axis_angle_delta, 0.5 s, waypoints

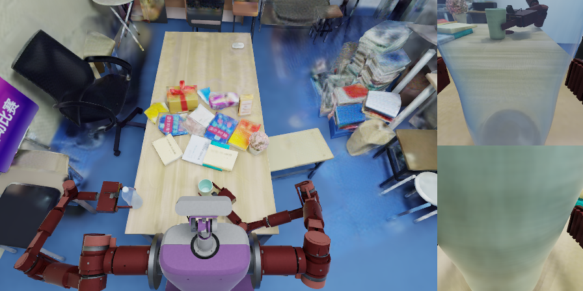R 411 16 53, 75 63 -17, 64 -77 0, 92. L 349 422 83, 2 -99 -17, -100 -1 -1, 91. Camera -108 -29 1334, 54 -2 -84, 0 -100 2

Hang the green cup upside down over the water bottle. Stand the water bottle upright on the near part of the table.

right gripper: 5.3
left gripper: 5.2
